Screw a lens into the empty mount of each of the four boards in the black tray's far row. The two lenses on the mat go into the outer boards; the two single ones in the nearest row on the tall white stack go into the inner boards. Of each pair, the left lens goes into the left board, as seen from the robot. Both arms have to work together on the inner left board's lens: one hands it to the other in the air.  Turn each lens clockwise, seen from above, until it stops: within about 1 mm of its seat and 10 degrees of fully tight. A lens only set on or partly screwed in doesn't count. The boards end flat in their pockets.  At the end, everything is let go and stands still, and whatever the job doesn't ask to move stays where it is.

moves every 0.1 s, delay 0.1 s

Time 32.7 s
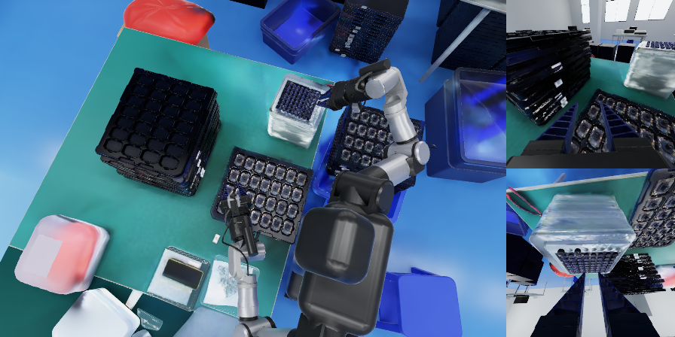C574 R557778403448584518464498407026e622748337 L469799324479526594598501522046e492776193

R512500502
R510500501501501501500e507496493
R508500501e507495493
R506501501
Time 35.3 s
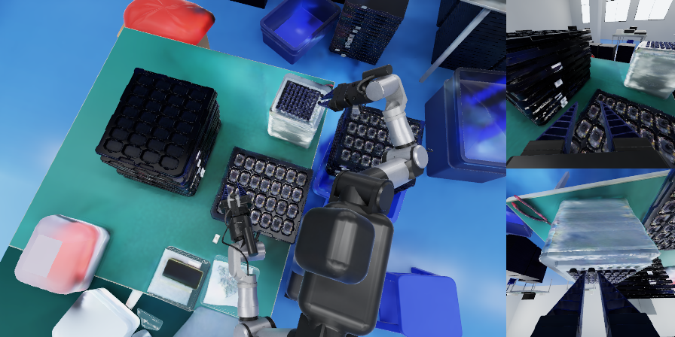C574 R561789409447582522461500408026e622752334 L469799324478526594598501522046e492776193

R499503501500500500494
R499502500500500500494
R499500500501500500487
R499500500501500500488
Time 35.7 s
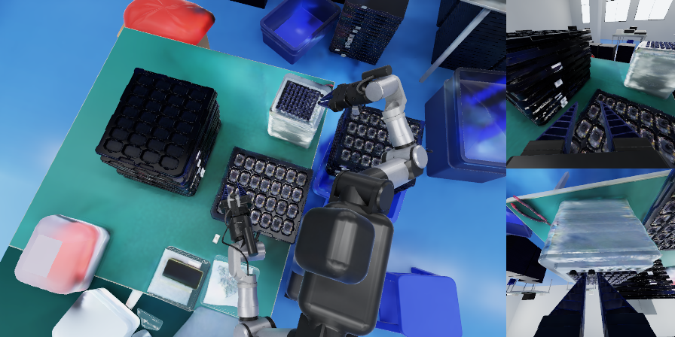C574 R560790409447582522461500408019e622753334 L469799324478526594598501522046e492776193

R500500501500500500491
R500500501500500500492
R500500500500500500495
R499500500500500500495
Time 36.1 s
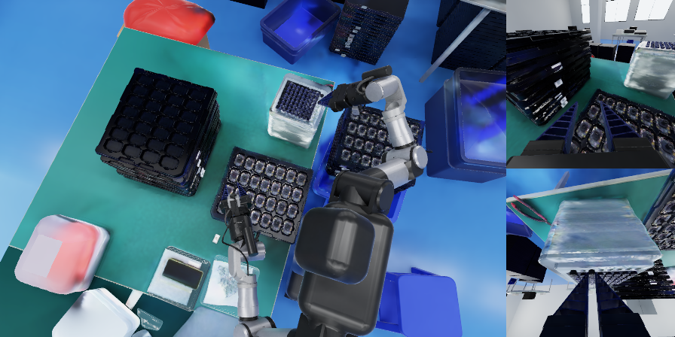C574 R560790409447582522461500408013e622753334 L469799324478526594598501522046e492776193

R499500500500500500504
hold
hold
hold
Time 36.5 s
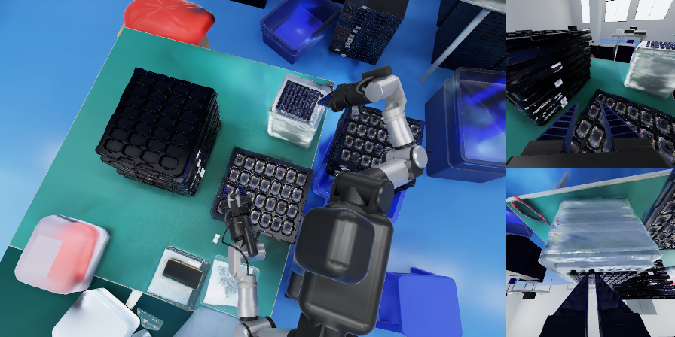C574 R560790409447582522461500408013e622753334 L469799324478526594598501522046e492776193

R500497500
R500493500
R500487500
R501484500
R496478499501497499500
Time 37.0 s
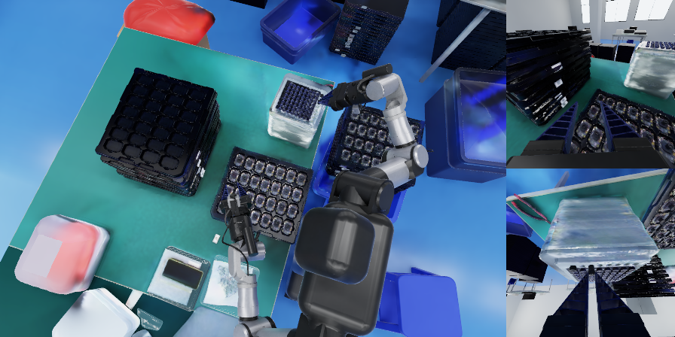C574 R560787409447582522461499408013e622751335 L469799324478526594598501522046e492776193

R491472498501495498500
R480479497502491497500
R471490494503488496500
R466497491503486496500
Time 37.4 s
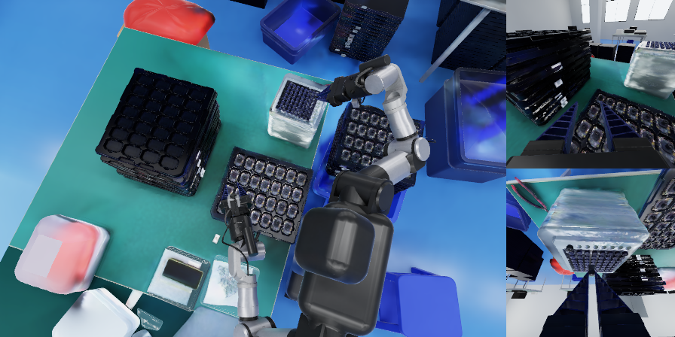C574 R554778408448583519470503405013e621746340 L469799324478526594598501522046e492776193

R466500491503485496500
R466501491502485496500
R466501491502485497500
R466501492502485497500
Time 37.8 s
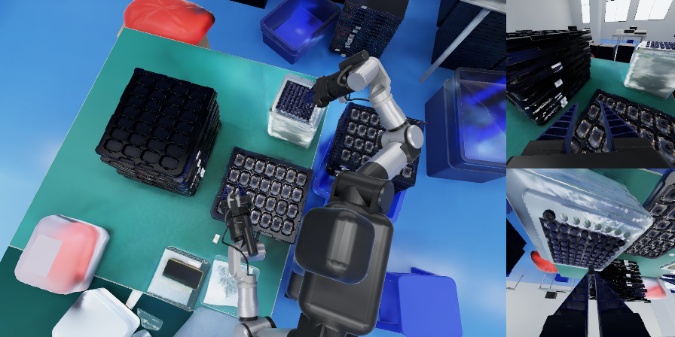C574 R540778404450586511492508401014e615743349 L469799324478526594598501522046e492776193

R466501492502485497500
R466500492502485498500
R466501492501485499500
R466501493501485499500
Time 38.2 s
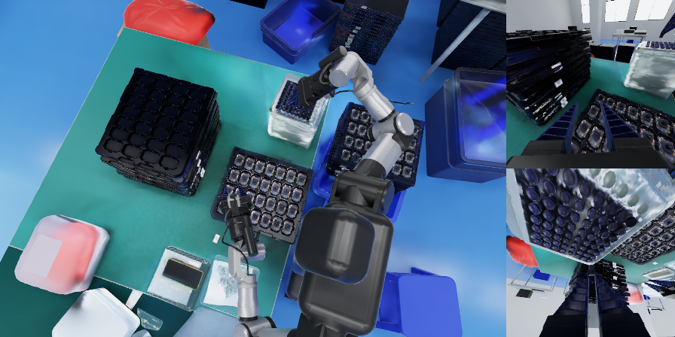C574 R525778401451587503515511402014e606739357 L469799324478526594598501522046e492776193

R467501493502486499500
R467501492502486499500
R466501492501485499500
R467501491502485499500
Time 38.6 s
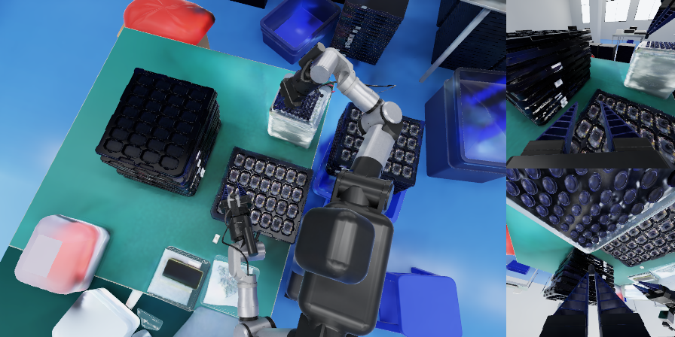C574 R511779397453588494537513408014e595734364 L469799324478526594598501522046e492776193

R468502489502485499500e468494511
R470504484502484498500e468496509
R471504481502484497500
R475505478502484497500
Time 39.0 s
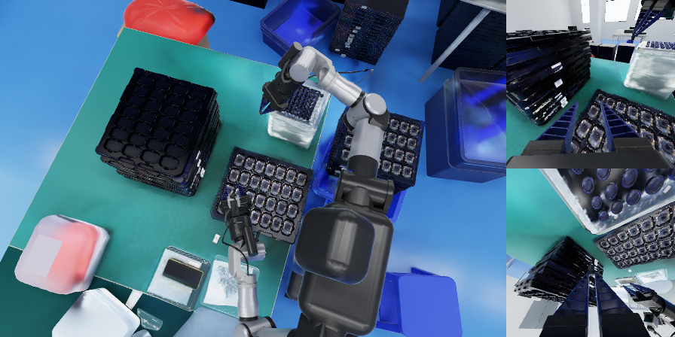C574 R497780392458590486558515420014e582731368 L469799324478526594598501522046e492776193

R477506476502484497500
R480507473502485496500
R481507471502485495500
R482507470502484496500
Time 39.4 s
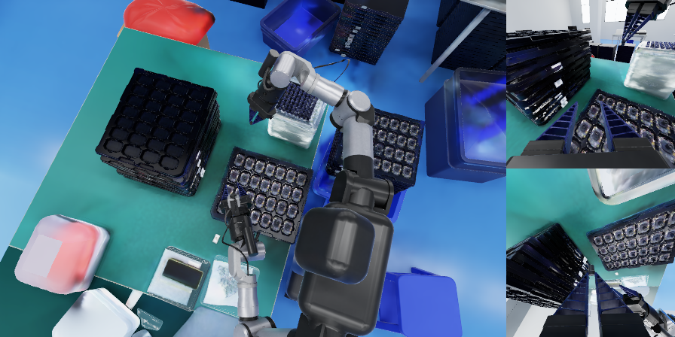C574 R488783381467592481576514436014e570731369 L469799324478526594598501522046e492776193

R482507470502484496500
R483508470501484496500
R483507470500484496500
R483508471500485496500
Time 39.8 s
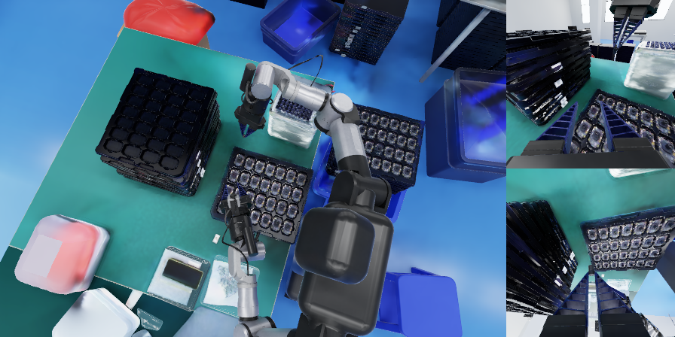C574 R481786369478595476590510457014e557733368 L469799324478526594598501522046e492776193

R482507470500485497500e469497492
R483508470499484497500e469495490
R484508472499484497500
R484508470498485497500
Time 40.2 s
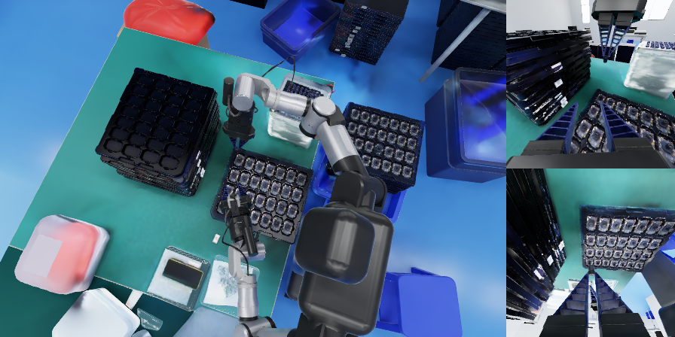C574 R474790356489595472598506479013e543733364 L469799324478526594598501522046e492776193

R484507470498485497500
R486508470498485497500
R488508471498487498500e473494482
R494505482498492498500e485492490
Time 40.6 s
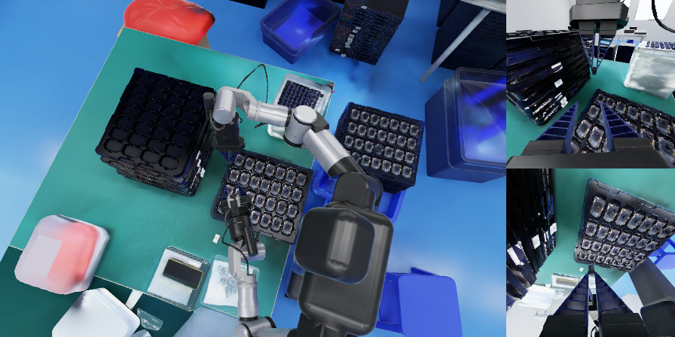C574 R467793343499595467600502502013e529734356 L469799324478526594598501522046e492776193

R499505488500494498500
R500506485500494499500
R500506483499493500500
R500504487499494500500
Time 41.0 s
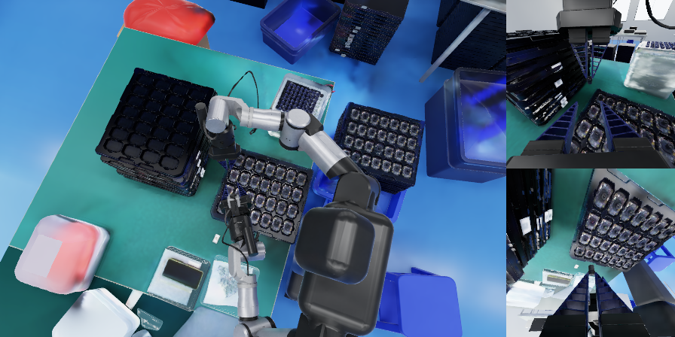C574 R466795337504594467599500512013e525733353 L469799324478526594598501522046e492776193

R501503491500496500500e498494499
R501502493e500493502
R502503497501498499500
R502502494
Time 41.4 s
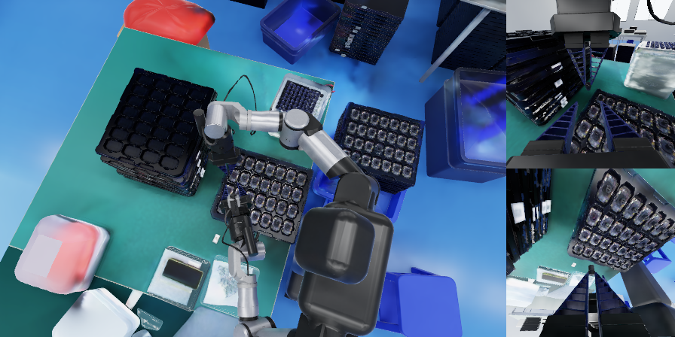C574 R466796333506594467598500517013e524732353 L469799324478526594598501522046e492776193

R502502493499498500500
R502502494499497500500
R501502495e500494501
R501501495e500492502
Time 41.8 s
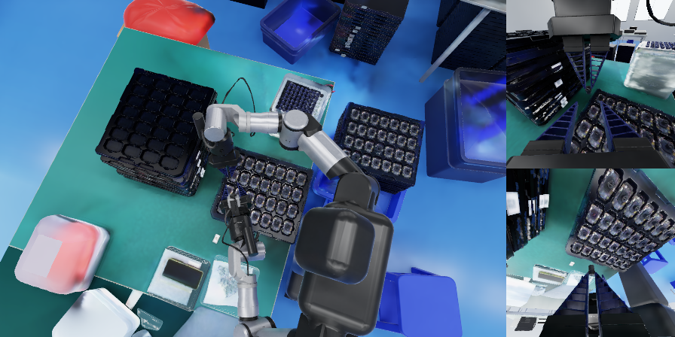C574 R467797330507594466598500521013e524732352 L469799324478526594598501522046e492776193

R502501501
hold
hold
hold
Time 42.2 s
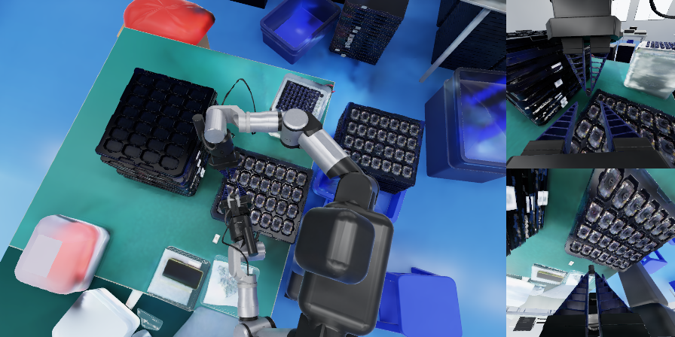C574 R467797330507594467598500521013e524730353 L469799324478526594598501522046e492776193

L498499505501500500481
L497499509501500500481
L497499507500500500490
L498500506
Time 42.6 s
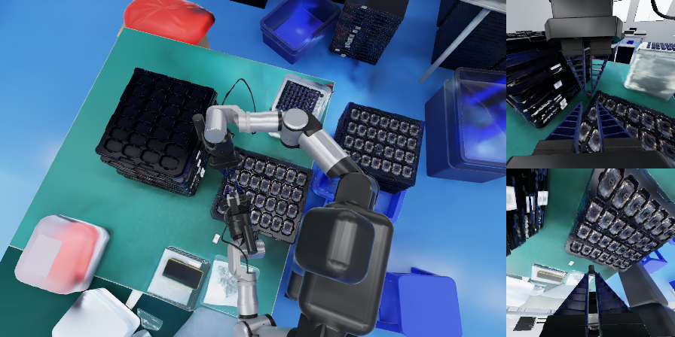C574 R467797330507594466598500521013e524730353 L468799326479525594598501522028e492776195

L498500506
L499501506
L499501506
L499502506
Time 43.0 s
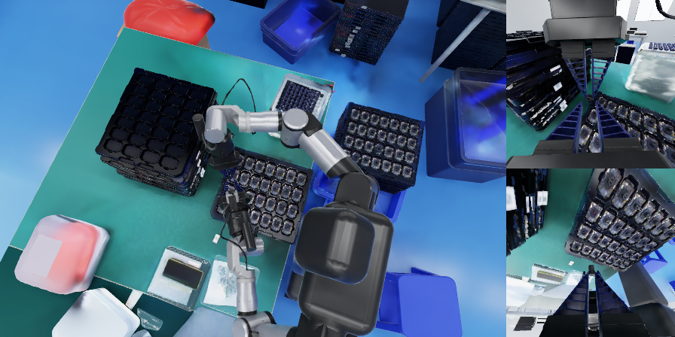C574 R467798330507594466598500521013e524730353 L467799329478526594597501522027e491776197

L499501504
L500501503
L501501502500501500473
L501501501500501500473
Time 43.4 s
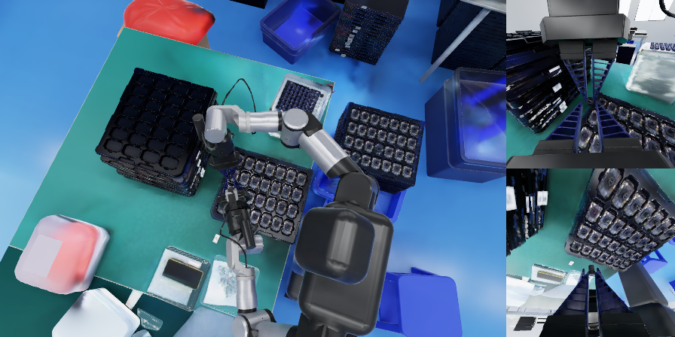C574 R467798330507594466598500521013e524730353 L467799330479526594598501522020e491776199

L500501499500500500488
L500501499500500500488
L500501499500500500488
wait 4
R500500500501499500514
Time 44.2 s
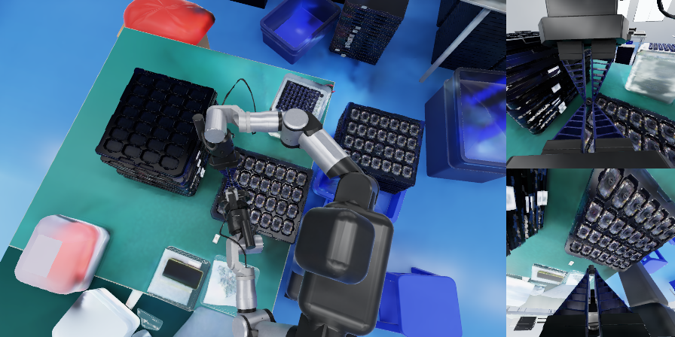C574 R467798330507594466598500521013e524730353 L467799330479525594598500521013e491775199

R499500500501499500513
R500500500500499500509
hold
hold
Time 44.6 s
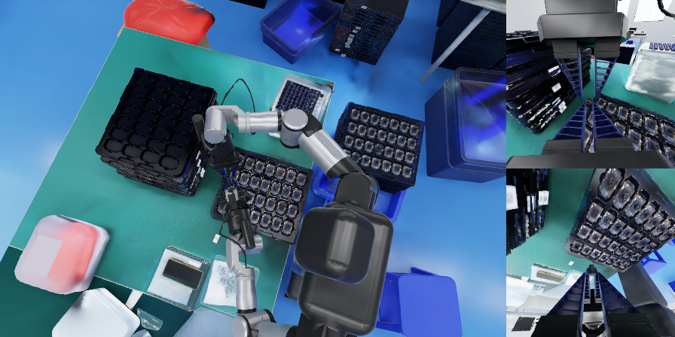C574 R467797330507594467598500522026e524730353 L467799330479525594598500522013e491775199

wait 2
R499493503
R499485505
R504485516501498504500 L499509496498500499490
R510489528502495507500 L499518491496499499490
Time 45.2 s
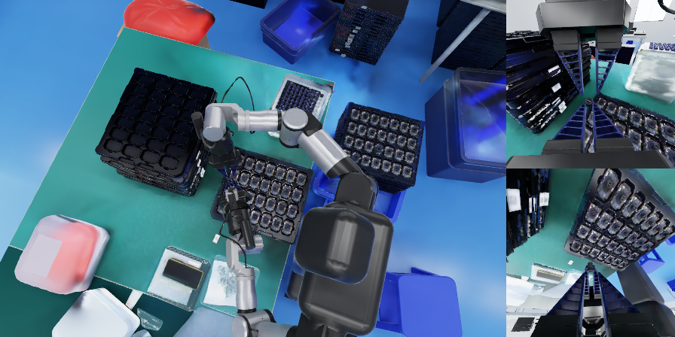C574 R468794332507594467597500523026e525729353 L467800330479526594598500521013e491775199

R513493532503494507500 L497522488495499499490
R512493529503494507500 L499523488495499499490
R513492529504494507500e523486515 L497522488495499499490
R513492530504494507500e523485514 L498523488495499498490
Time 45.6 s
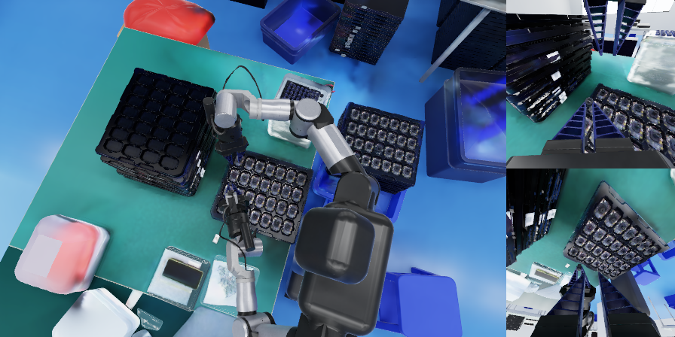C574 R473791345500596472595509531026e534725360 L467808326479532592597500523013e491776197

R514493531504493506500 L497523488495499498490
R514493530504494506500 L499523489495499499490
R513492530504494506500 L498523488495499499490
R513492530504494506500 L498523488495499498490
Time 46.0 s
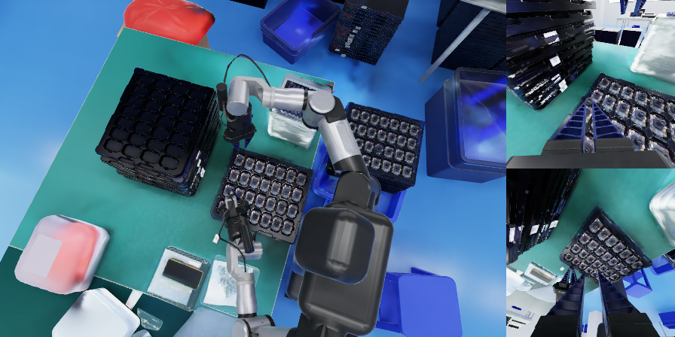C574 R480788358494597478590515541026e544720365 L466817321478539589597500524013e491776195

R513493530504494506500 L497522488495499498490
R513492530504494506500 L498522488495499499490
R513492530504494506500 L498522488495499499490
R513492531504494506500 L498523488495499499490
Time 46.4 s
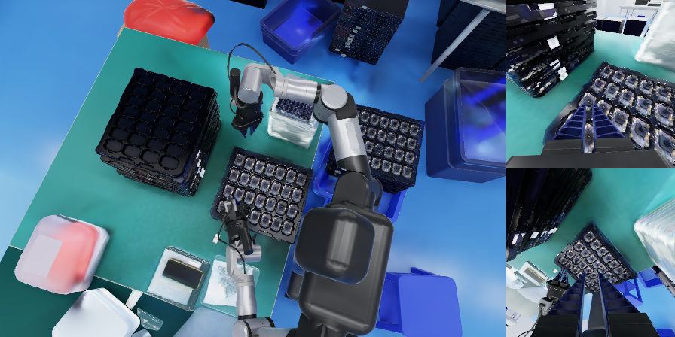C574 R486785371488598483584519551026e552717368 L465826317478546586597500525013e492776194

R513492531504494506500 L498516491496499499490
R513492531505494506500 L499510494
R516493530505494505500 L499504497
R518494528505494504500 L499502499
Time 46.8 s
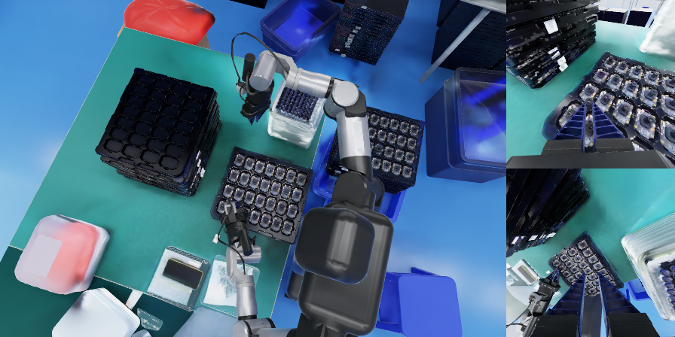C574 R492782384481597488576522561026e560713369 L465832314478550584597500526013e492776193

R522495526504495503500
R524496523504495502500
R528497521504494501500
R530498517503494500500
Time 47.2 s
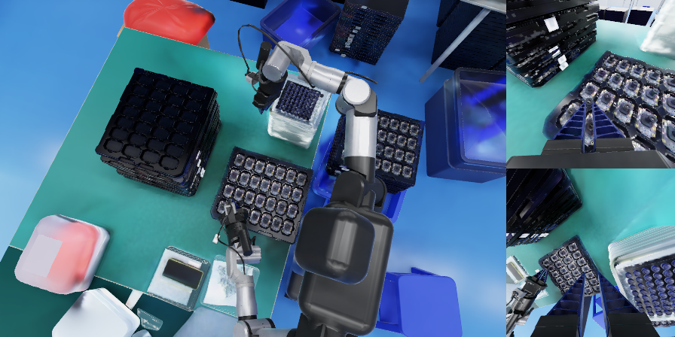C574 R502780395479597492570521569026e568709369 L465832313478550584597500526013e492776193

R532500514503495498500
R533502511503495497500
R533502510502495497500
R534502510502495497500
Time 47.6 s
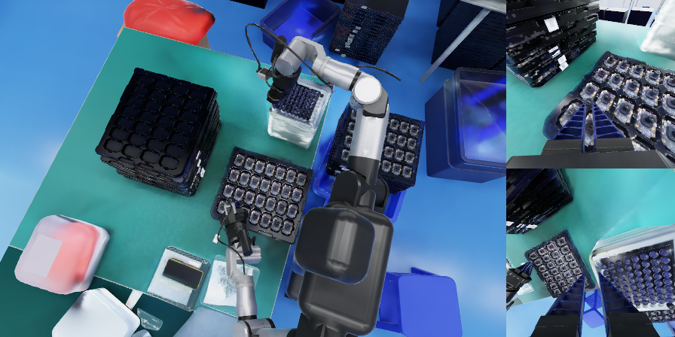C574 R515780400481598494564517575026e575703367 L465832314478550584597500526013e492776193

R534502510502495496500
R535502510502494496500
R534502509502494497500
R535502510502495497500
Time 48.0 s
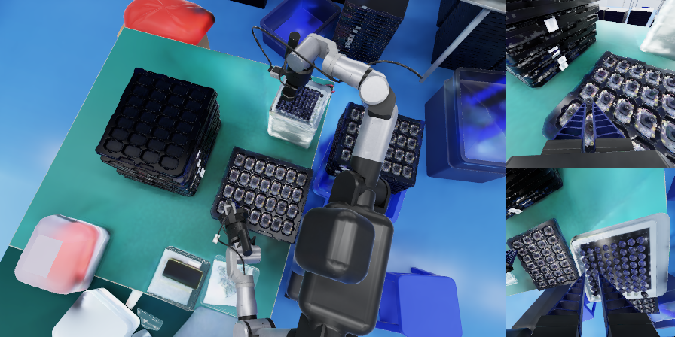C574 R529780404486599496557512581026e580698365 L465832314478550584597500526013e492776193

R534502510502495496500
R535502510502495496500
R534502510501495497500
R535502510502495497500
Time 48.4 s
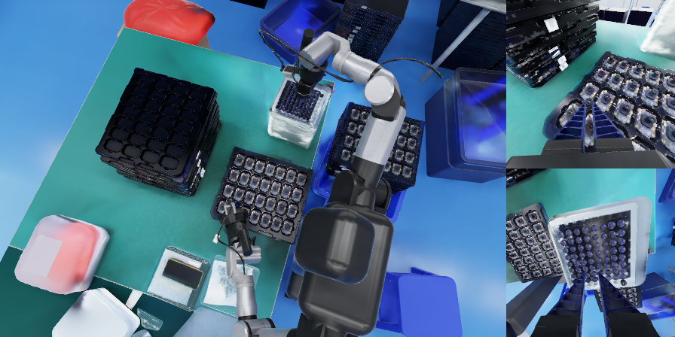C574 R544781408491600497551507586026e584693362 L465832314478550584597500526013e492776193

R534501511502495497500
R531501509501496496500
R520501506501498498500
R516500505501498499500e499494497
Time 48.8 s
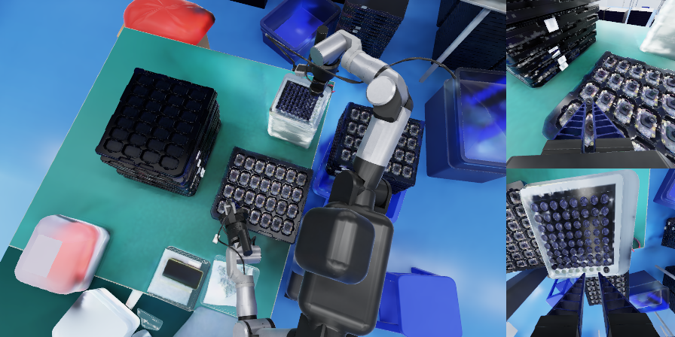C574 R557781412496600499545503589026e586690361 L465832314478550584597500526013e492776193

R517501505501497498500
R515500506501498498500
R511500505
R510500504501499499500
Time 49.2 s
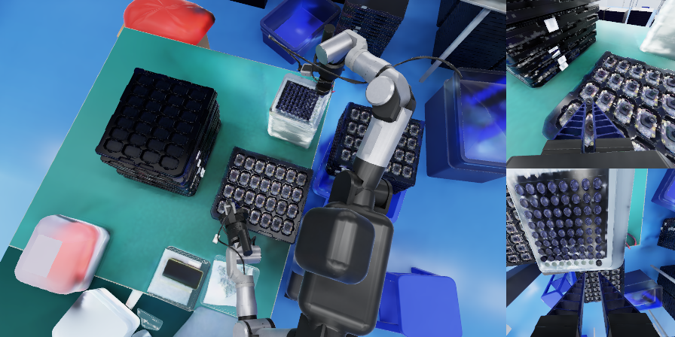C574 R563782414498600499542502591026e586689360 L465832314478550584597500526013e492776193

R506500502
R505500501
R506500502500499499500
R506500503
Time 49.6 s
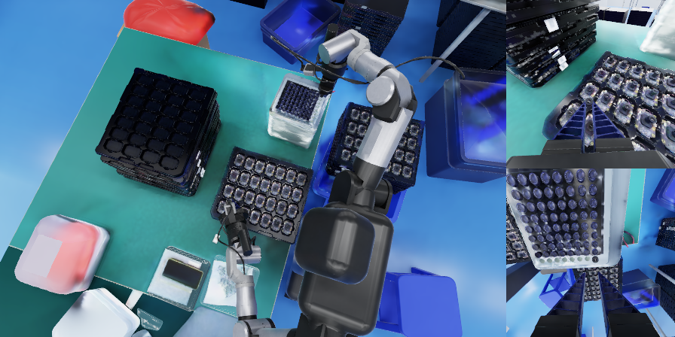C574 R566782415499600500541500591026e586688359 L465832314478550584597500526013e492776193

R505501502500498500500
R505501501
R504500502
R502499502
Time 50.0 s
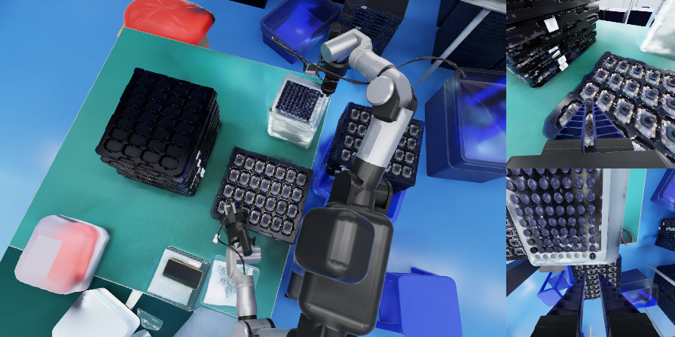C574 R568782415500600499539501592026e586688359 L465832314478550584597500526013e492776193

hold
hold
hold
R493504503 L497504513500500500504
R487509506 L493507527
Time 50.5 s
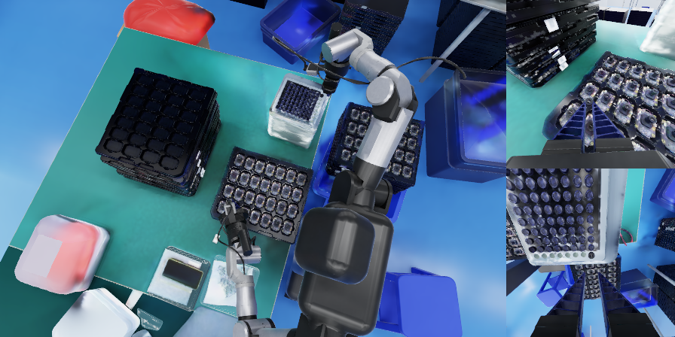C574 R568782416500600500539500592026e586689360 L465832315478550584597500526013e492776194

R487513504 L494506523
R491513503 L495505511
R495511502 L495509511
R497509501 L495511518
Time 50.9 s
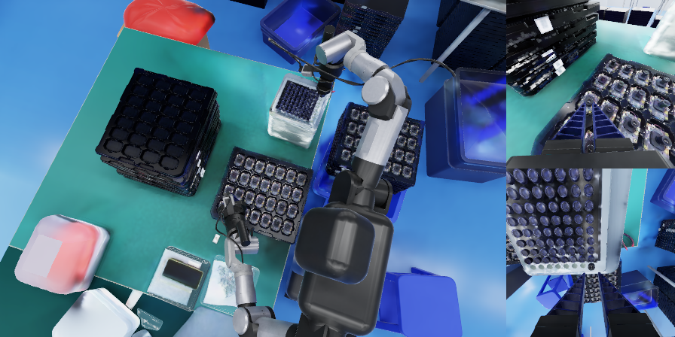C574 R564787417499600500539500592026e585693362 L463835323478550584597500526013e492775204

R499507501 L496511511
R500507500 L497510503
R501505500 L498508500
R501505499 L500504500
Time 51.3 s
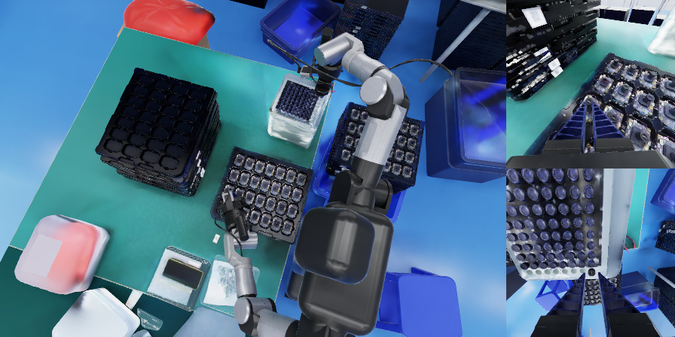C574 R563789418499600500539500592026e584694363 L462839327478550584597500526013e492775210

R501504499 L499503500
R500503499 L500504500
R500502499 L500503500
L500503499
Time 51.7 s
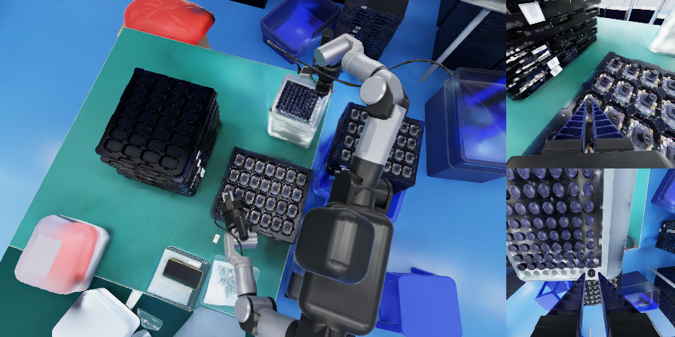C574 R564790418499600500539500592026e584695363 L462840327478550584597500526013e493775211

R500501500500500499494 L500502499499500500514
R500501500500500499494 L500501499499500500513
R499501499500499500487 L500500500500500500508
R500500500500500500488
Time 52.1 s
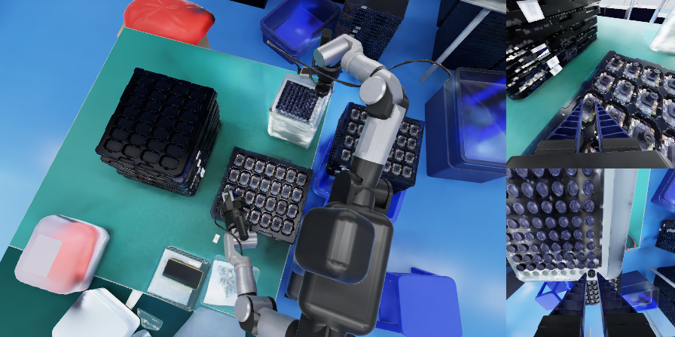C574 R564791418500600500539500592019e584695363 L462840327478550584597500526025e493775211

R500500500500500500491
R501500500500500500492
R500500500500500500495
R500500500500500500495
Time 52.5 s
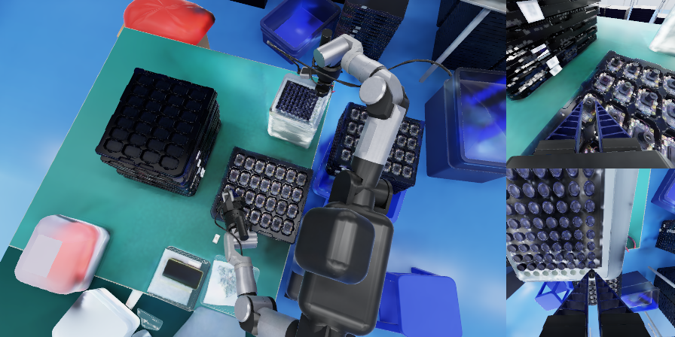C574 R564791418499600500539500592014e584695363 L462840327478550584597500526025e493775211

R500496500500500500504 L502495494
R500493500 L503490488
R500488500 L504483481
R499484501 L506477477
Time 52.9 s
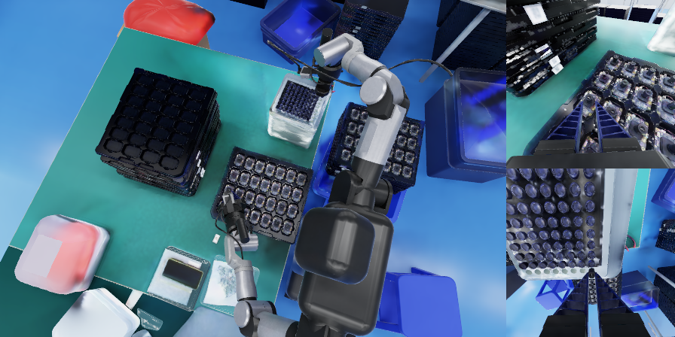C574 R564789417500600500539500592014e584694363 L463838323478550583597500526025e492775206

R496476500 L506477474
R492469499500499501500 L504479473
R480477496500497502500 L501483470499499500500
R469488492500495504500 L500485468499498499500
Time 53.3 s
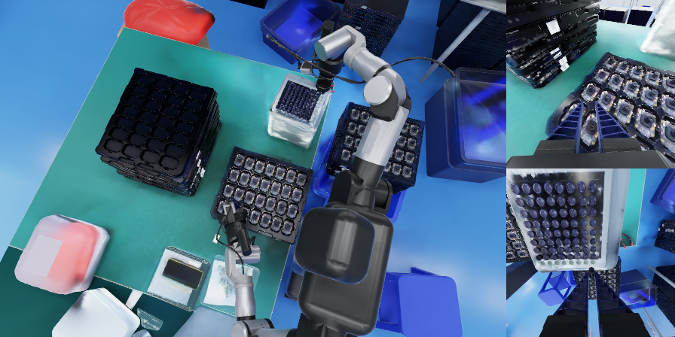C574 R562779417500600499538501592014e585691361 L464830312477551583597500526025e491775191

R464496487499494504500 L499487468499498499500
R465499487499495504500 L498489467499498500500
R464500487499494504500 L498488467499498500500
R465500488499494504500 L498489466499497499500
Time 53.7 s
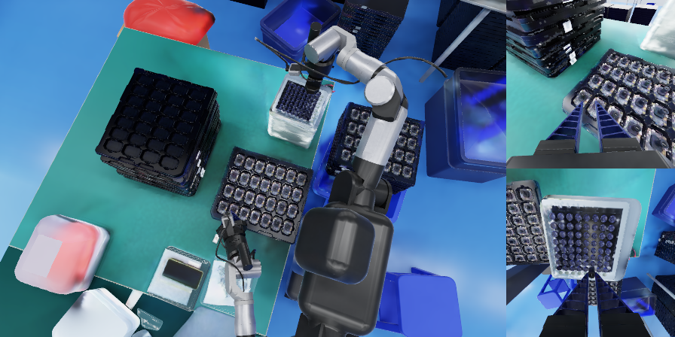C574 R548777412495600499532503595014e584692362 L463825298475553581596500529025e491772178

R464501487498494505500 L497489467
R465501488499495504500 L498490467499498499500
R465501488499495504500 L497490467498498500500
R464500487499494505500 L498490468499498500500
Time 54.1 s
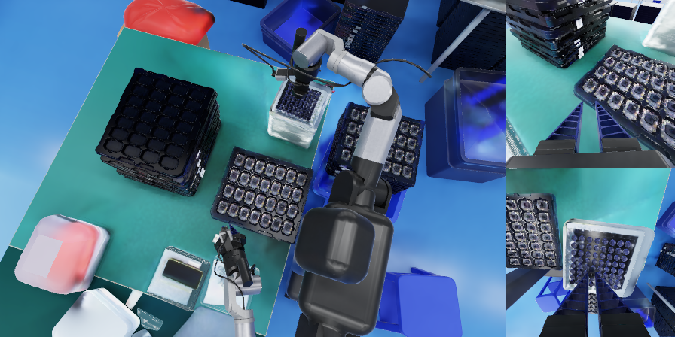C574 R534778408490599497524506597014e581696364 L462821283473554579595500532025e492766165

R465500487500494504500 L497490467499497500500
R465500487500494504500 L498489467499497499500
R464500487499495505500 L498489467
R464500487499495505500 L497489467499498500500
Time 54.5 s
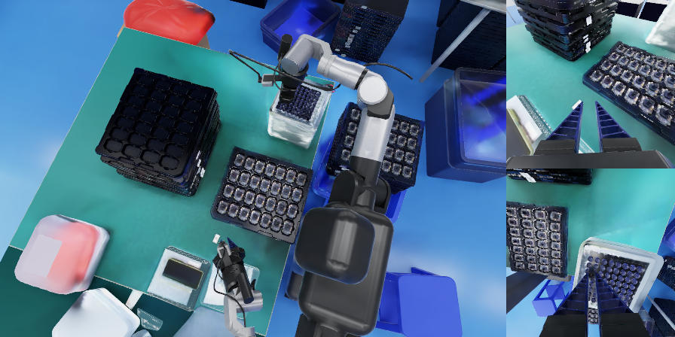C574 R520779403484599495516507598014e577701367 L461818269471556577593500536025e495759154

R465500487499495504500 L497491472
R465500487500495504500 L499492477499499500500
R466503486500494504500 L499495487
R468506483500493503500 L500497498
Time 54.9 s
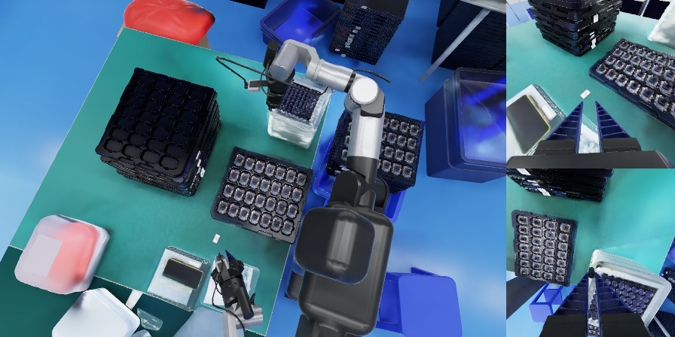C574 R506780398479598494508508599014e572707369 L460815258469558575593500538025e497751146

R472511481501492502500 L500498501
R474513479502491501500
R478517478502491499500
R481520477502491499500
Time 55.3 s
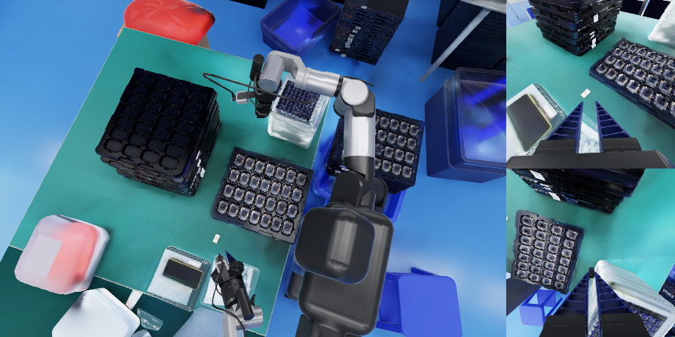C574 R495785390479597493497506600014e565713369 L460815258469558575593500538025e497750145

R485522476502491498500
R487524476503491498500
R487524476503491498500e486520499
R488524476502491497500e484522498
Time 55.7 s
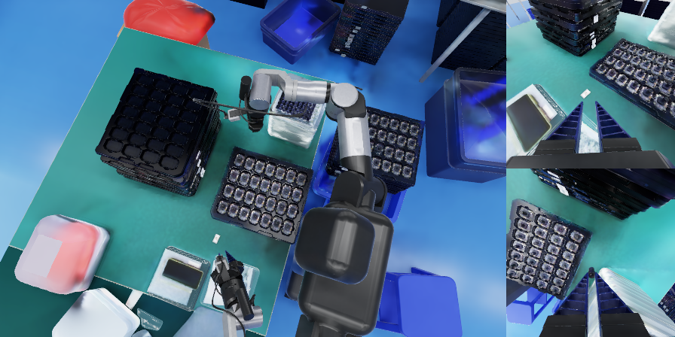C574 R488794381482598495484502599014e560718369 L460814258469558575593500538025e497750145

R488523475501491497500
R488523476502491497500
R488524476502490497500
R489524476502490497500
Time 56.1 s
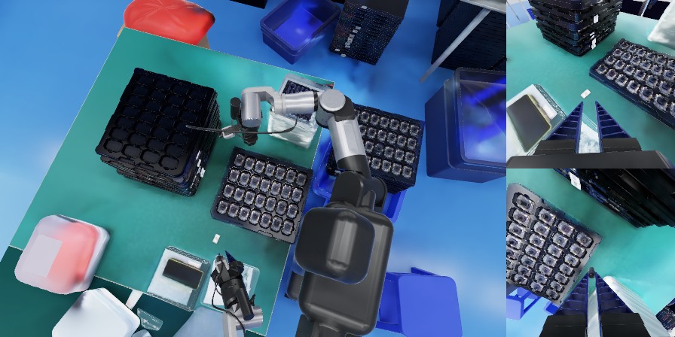C574 R483805372487599496471500596014e552726368 L460814258469558575593500538025e497750145

R489523477502491497500
R488523477501491497500
R488523477501491497500
R489524478502491497500
